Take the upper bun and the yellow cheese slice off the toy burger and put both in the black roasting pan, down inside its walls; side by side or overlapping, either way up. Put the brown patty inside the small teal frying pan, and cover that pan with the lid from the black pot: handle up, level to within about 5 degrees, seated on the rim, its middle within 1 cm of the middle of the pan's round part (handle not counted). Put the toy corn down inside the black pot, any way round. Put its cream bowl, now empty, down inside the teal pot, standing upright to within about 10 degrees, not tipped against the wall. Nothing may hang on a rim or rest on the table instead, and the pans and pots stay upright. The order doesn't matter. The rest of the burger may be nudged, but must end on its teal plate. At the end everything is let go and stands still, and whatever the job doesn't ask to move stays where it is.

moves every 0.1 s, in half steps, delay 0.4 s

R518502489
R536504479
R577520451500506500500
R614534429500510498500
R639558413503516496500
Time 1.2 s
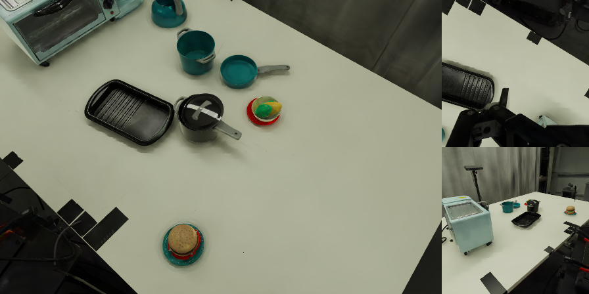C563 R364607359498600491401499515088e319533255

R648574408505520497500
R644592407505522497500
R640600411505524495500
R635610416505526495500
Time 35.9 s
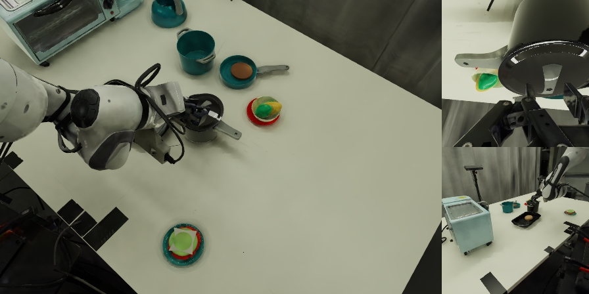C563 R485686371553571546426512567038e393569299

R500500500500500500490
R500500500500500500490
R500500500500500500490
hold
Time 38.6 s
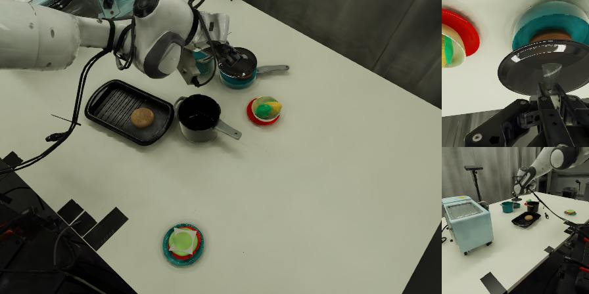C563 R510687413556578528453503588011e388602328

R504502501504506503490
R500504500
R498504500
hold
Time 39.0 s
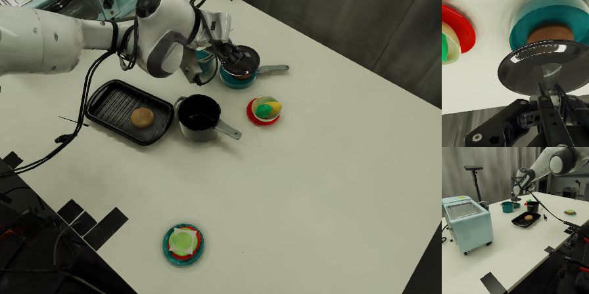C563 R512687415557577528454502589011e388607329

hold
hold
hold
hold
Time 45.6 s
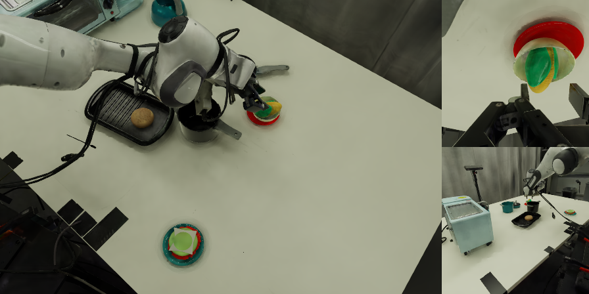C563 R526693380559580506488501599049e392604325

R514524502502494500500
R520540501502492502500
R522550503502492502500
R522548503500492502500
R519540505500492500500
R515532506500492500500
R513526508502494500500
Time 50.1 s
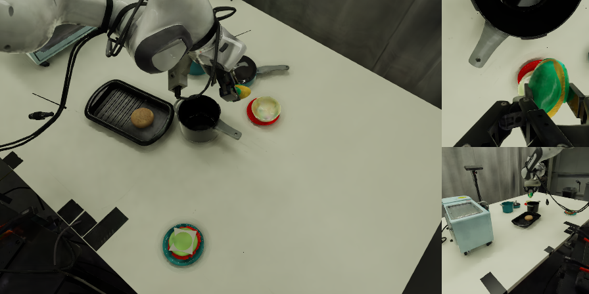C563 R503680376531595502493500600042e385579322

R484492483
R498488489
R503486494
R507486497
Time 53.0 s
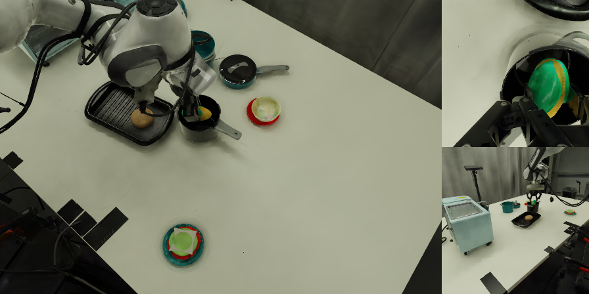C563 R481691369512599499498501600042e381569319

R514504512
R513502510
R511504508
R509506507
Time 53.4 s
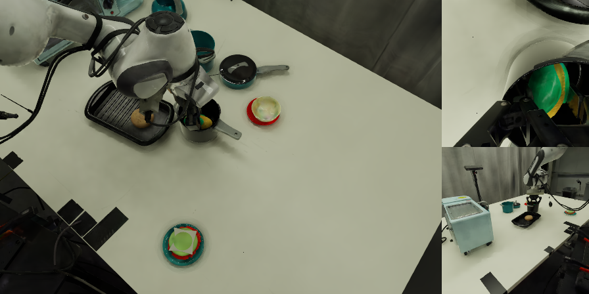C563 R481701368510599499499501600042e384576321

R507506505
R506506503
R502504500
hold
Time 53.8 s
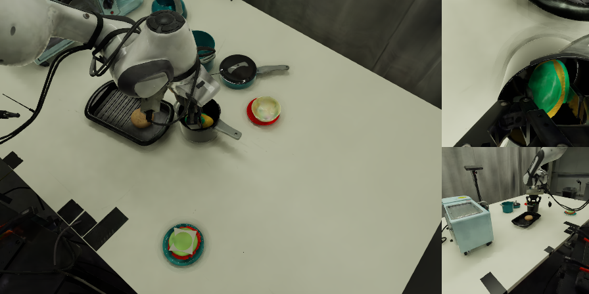C563 R482701369510599500499500600042e385576321

hold
R496496497
R496496497
R496498497
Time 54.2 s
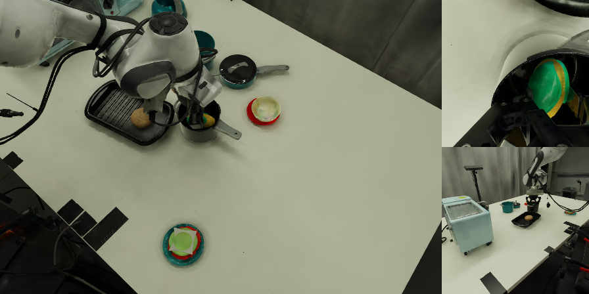C563 R483702370510599501497500600042e385578321

R496498497
R498498498
R498498498
hold
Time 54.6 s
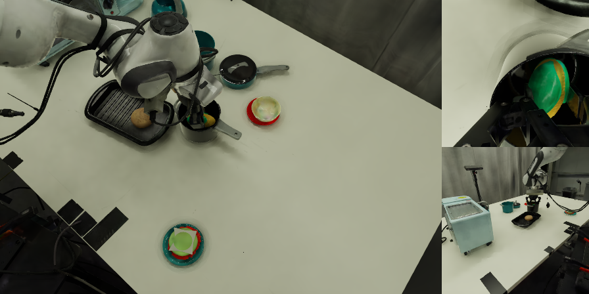C563 R483702370510599501497500600042e385578321

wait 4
R498498500500500500514
R498498500500500500512
R498498500500500500512
R498498500500500500506
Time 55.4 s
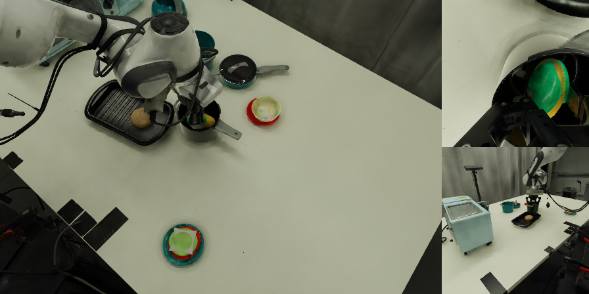C563 R483702370510600500497500600042e385578321

hold
hold
hold
hold
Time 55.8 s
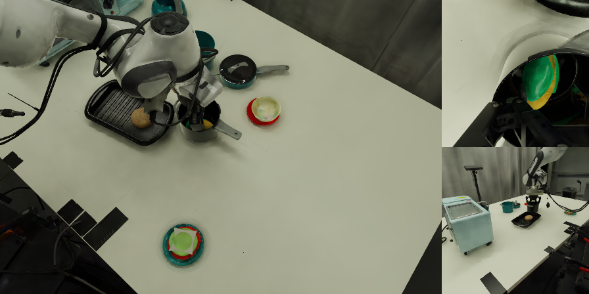C563 R483702370510600500497500600054e385578321

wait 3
R496478497
R494458499
R519418497505502497500
R543386495509502493500
R593388490520506487477
R633402489531508483477
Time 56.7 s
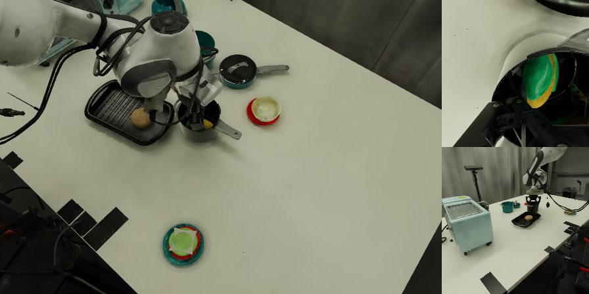C563 R483701370510600500497500600054e385578321

R670450486540510478479
R692494490545512473489
R684562499543512470500
R667616506539512472500
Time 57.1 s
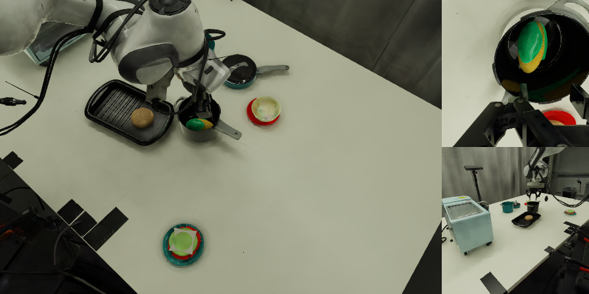C563 R489687370514599504498496600051e384572319

R621630515530510476500
R586618520523508481500
R557574521517504484500
R544532519512502488500
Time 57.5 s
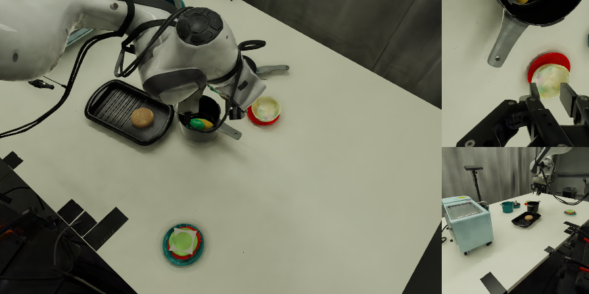C563 R513680366525594524503475597030e393579311

R536504514510502489500
R533494507507502491500
R528498500507504493500
R525504498505504495500
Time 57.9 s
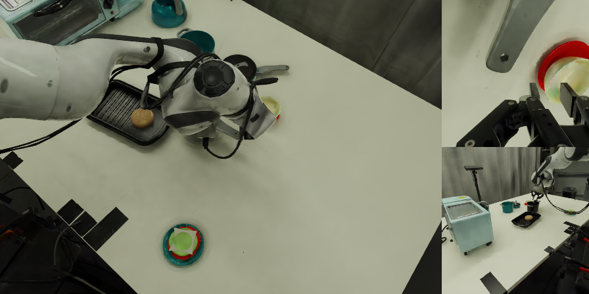C563 R522697367531590531504466594030e400596309

R519510497505502495500
R514510498
R508508501
R502502502
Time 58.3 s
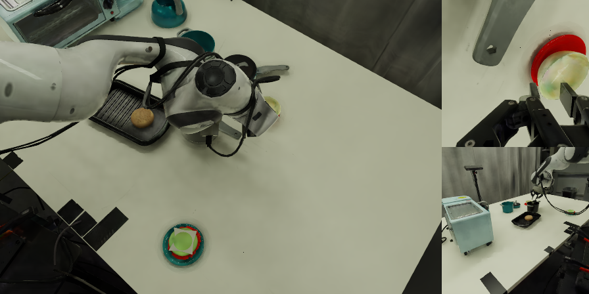C563 R524696369533589533503464593030e400598309

R499496504
R497494504
R498496500
R496498499
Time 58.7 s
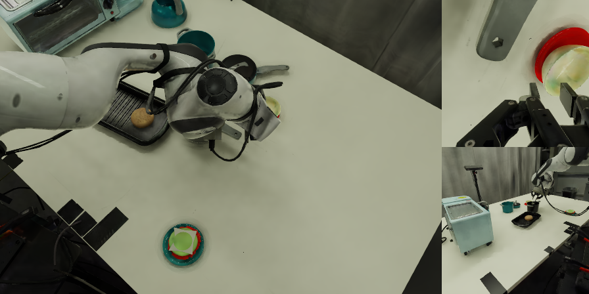C563 R526697368535587534504463593030e401601308

R494500497
R494500497
R494500497
R494500497
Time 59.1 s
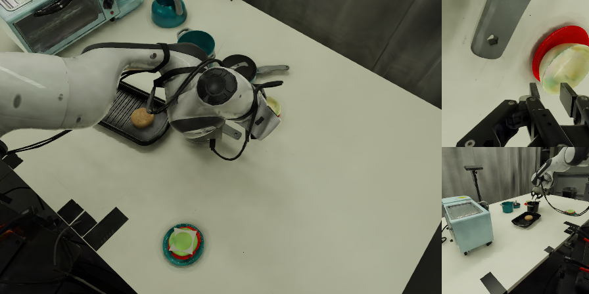C563 R527697368535587535503462592030e401601308

R494500497
R502512502
R509526507
R514538512
R520550517
R520548515
R520542513
R517528509
R515516506
R512508504
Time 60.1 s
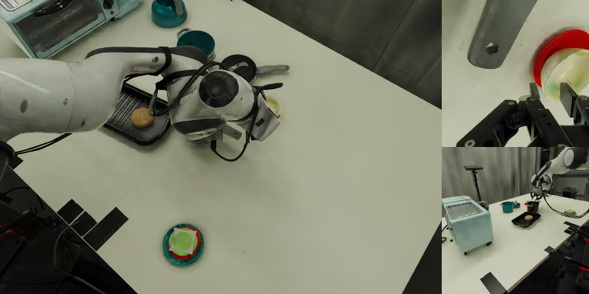C563 R527701370535587535502462592030e402606308

R510504502
R506504499496504501500
R504504499495504503500
R504504499
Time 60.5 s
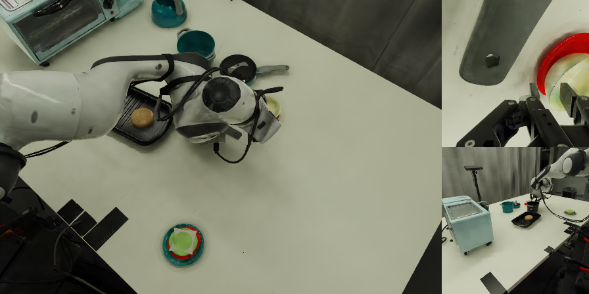C563 R528705371535587536501461592030e402613308

R506500501
R506498501
hold
hold
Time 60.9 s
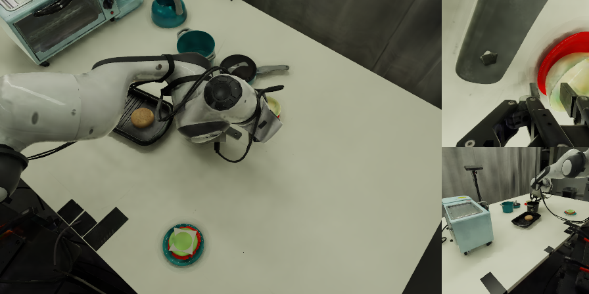C563 R529706371535587534502463593030e402615308

hold
hold
hold
hold
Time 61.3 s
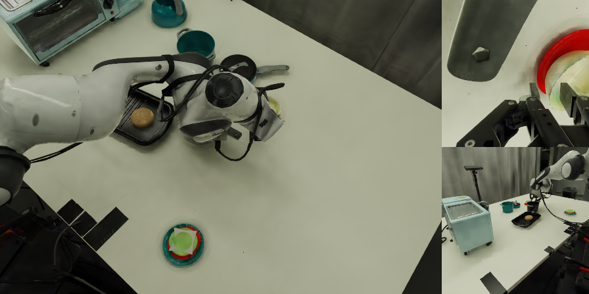C563 R530706371535588534503463593030e402617309

R498500498500500500470
R498500498500500500470
R498500498500500500473
R498500498500500500483
R498500498500500500492
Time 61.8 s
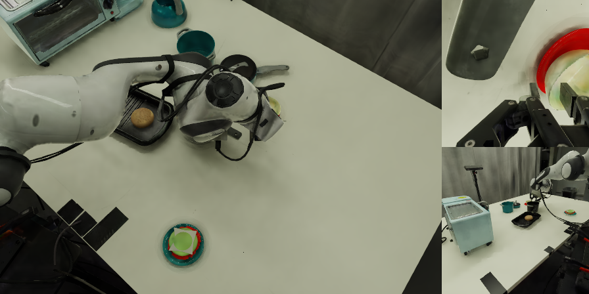C563 R530706371535587534503463593030e402617309

hold
hold
hold
hold
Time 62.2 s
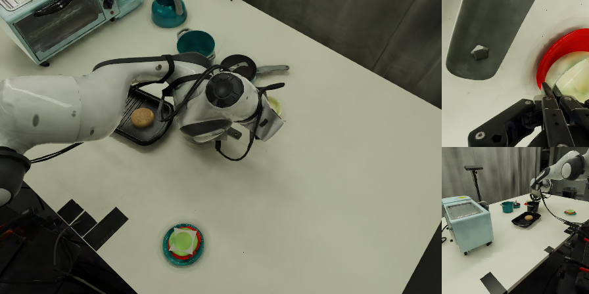C563 R530706371535587534503463593003e402617309

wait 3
R498484500
R498470500
R481436519498498500497
R466406537494494499497
R434390571486488498497
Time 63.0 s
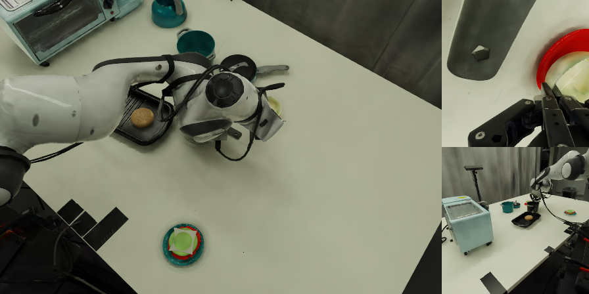C563 R530706371535588534503463593003e402616309

R408386593480484497497
R388398606474482498497
R378412608472480498497
R374426606468480499497
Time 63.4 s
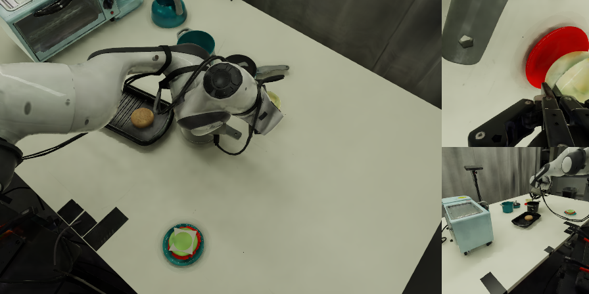C563 R528698374535588533502464593003e400609310

R375436602467480501497
R377444602467480501497
R380452607468480499497
R386466607472482498497
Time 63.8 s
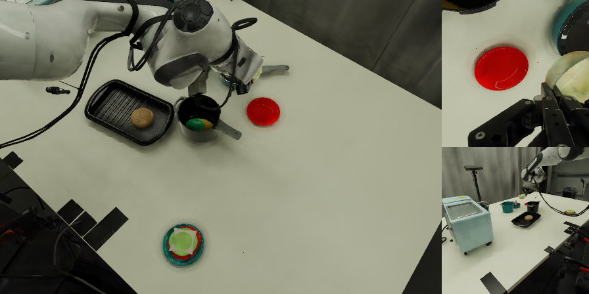C563 R514683392534590527490475596003e393593320

R392480608476484498497
R417494588482490497497
R444500570488494498497
R477500543492496497497
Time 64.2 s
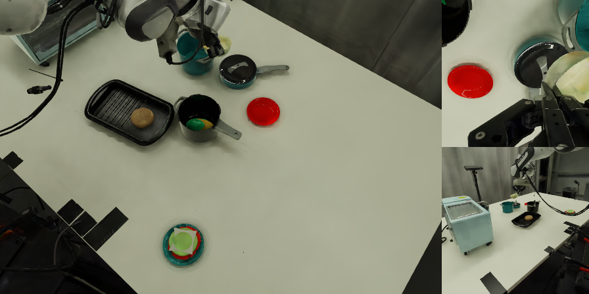C563 R495675409532593516479490597003e382585329

R500500526494498497497
R509500518
R511498520
R508498524
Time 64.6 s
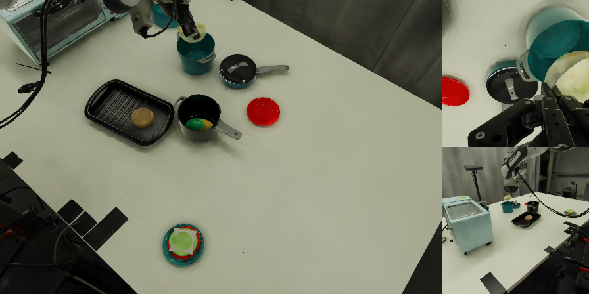C563 R480674421531594511473498596003e375584334

R506500525
R508494528
R509484530503500494497
R512472528505500495497
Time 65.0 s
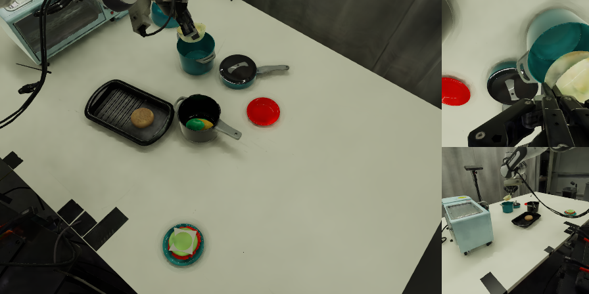C563 R480674420531595509473499596003e375584335

R508468524505498495497
R506472515
R501482506
R498494500
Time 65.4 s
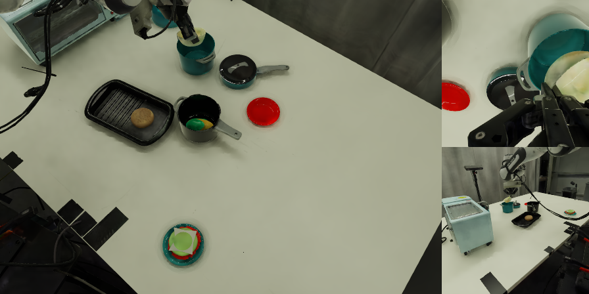C563 R480678420530595507473502596003e376587336

R496500497
R497502495
R497502495
R497502495
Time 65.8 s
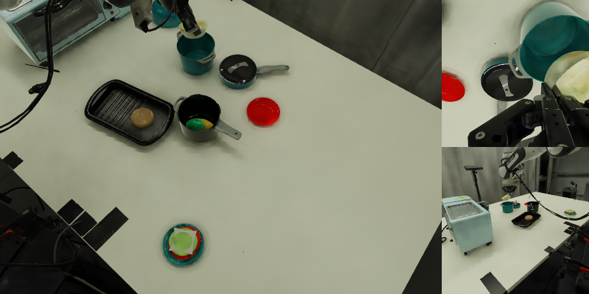C563 R481674424533594509472500596003e376588336

R497502495
R497502495
R496500497
R496498497
R496498499
R498496500
R498496500
R498496500
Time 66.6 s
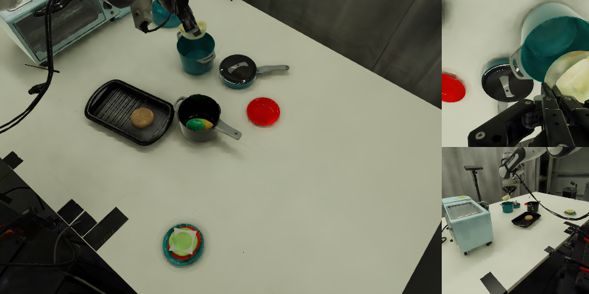C563 R481675424533594509472500596003e376588336

R498496500
hold
hold
hold
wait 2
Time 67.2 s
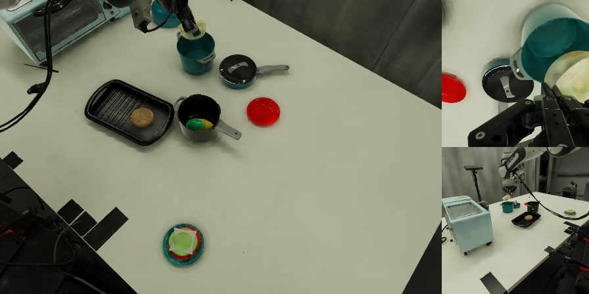C563 R481674423532594509472500596003e375588336

hold
hold
hold
hold
hold
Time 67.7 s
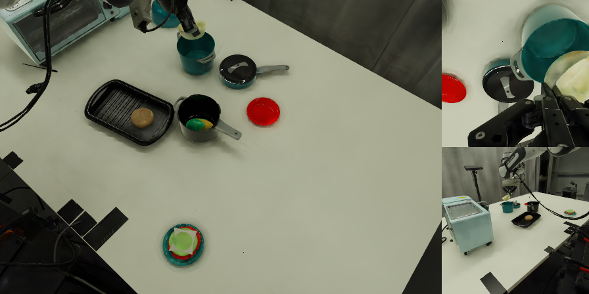C563 R480674423532594509472501596003e375587336

R502518502
R504534503
R503560505
R505584507
R505598509
R504604511
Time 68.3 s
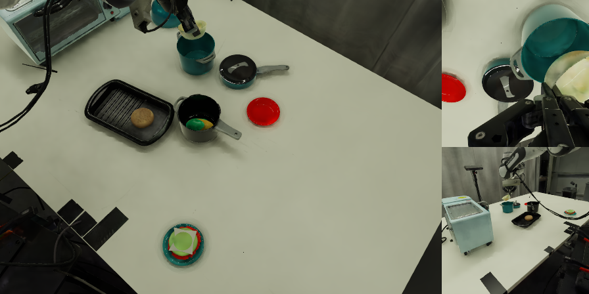C563 R481675423533594509472501596003e375588336

R506594511
R506580513
R510558516506504501497
R509542518506504501497
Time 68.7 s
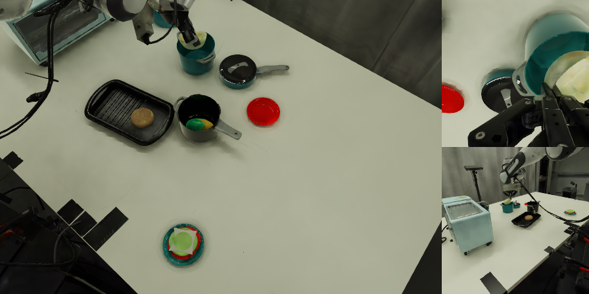C563 R480685422532594508471502596003e376591337

R511526518506506501497
R511516518508506501497
R511510518508506501497
R511508518508506501497
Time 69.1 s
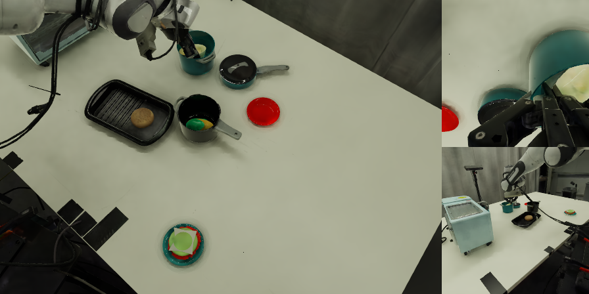C563 R479696421533594507470503595003e377597338

R509510518508506501497
R510510516506506501497
R510508516506506501497
R510500516506504501497
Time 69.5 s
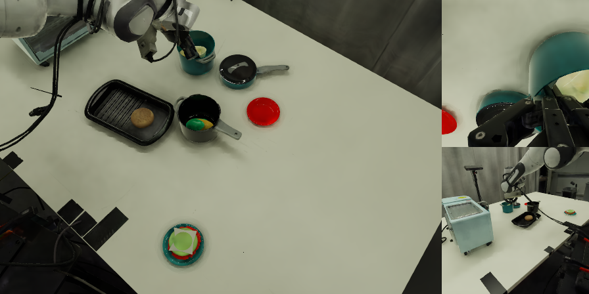C563 R479698421533594507470503595003e377598338

R506492515
R502490511
R499492506
R496494501
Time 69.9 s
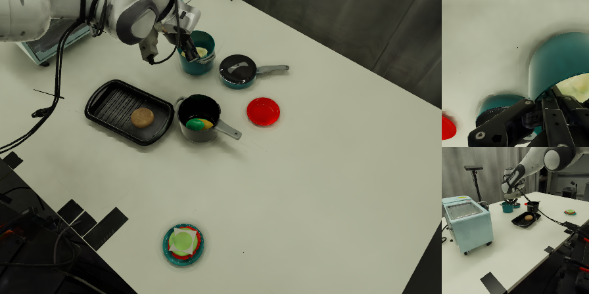C563 R480700421532594508472502596003e378601338

R494498497
R495500495
R497500495
R497498495
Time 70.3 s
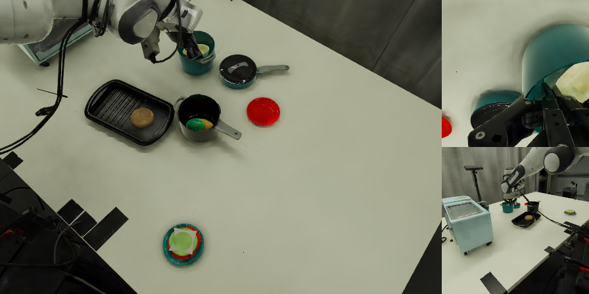C563 R481699424533594510473499596003e379603338

R498498498
hold
hold
hold
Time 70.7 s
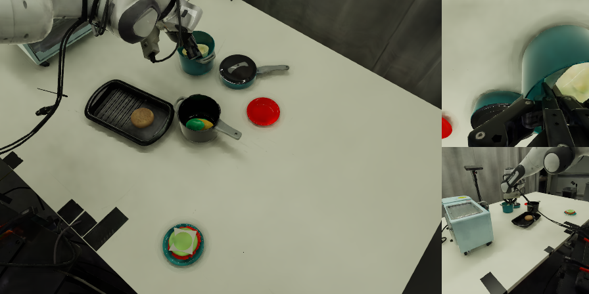C563 R481699424532594510473499596003e379603338

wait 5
R498498498498500500514
R498498498498500500512
R498498498498500500511
hold
hold
hold
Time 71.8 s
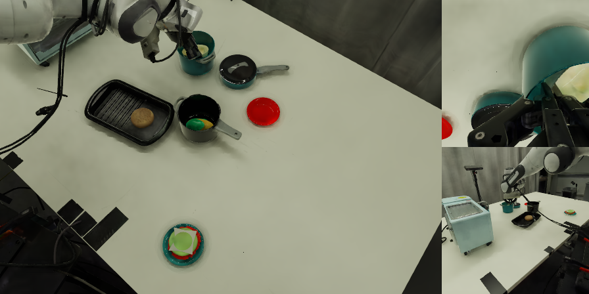C563 R481699423532594509473500596009e379603338

hold
hold
hold
hold
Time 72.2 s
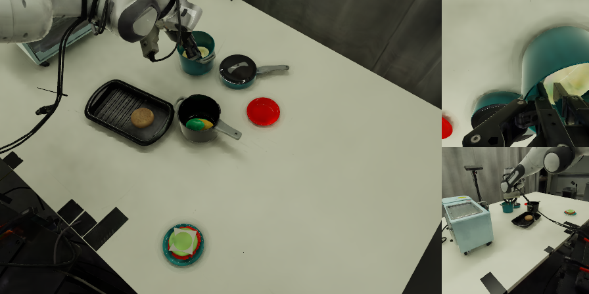C563 R480699423532594509473500596015e378603338

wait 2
R500488500
R498472498
R496434497
R493400493
R488364488500500500540
R484340483500498502540
R481362481497498504540
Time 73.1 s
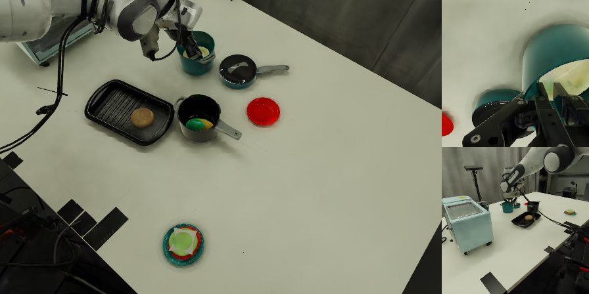C563 R481697424533594509473500596015e378601338

R479394480497496504540
R482446483496496501540
R486484486496494501540
R492506489496494499535
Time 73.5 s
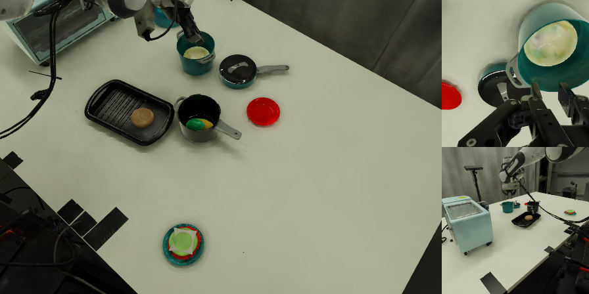C563 R482678424534594510474499597031e376591337

R495510491496494499527
R499504494496494497518
R501500496498494498509
R502496498498494498500
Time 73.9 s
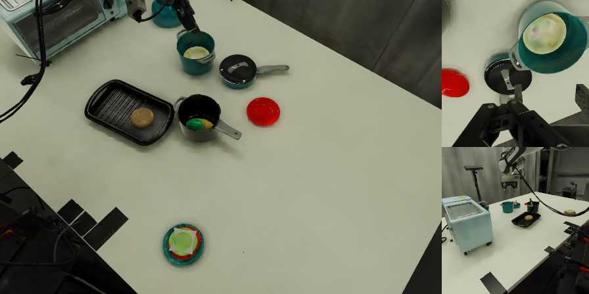C563 R480667423532594510475498597066e374582335

R502496500
R502496502
hold
hold
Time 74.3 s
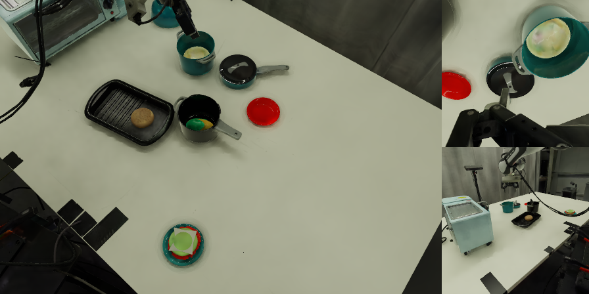C563 R479668422531595509474500597088e374582335

R499502504
R499502504
hold
hold
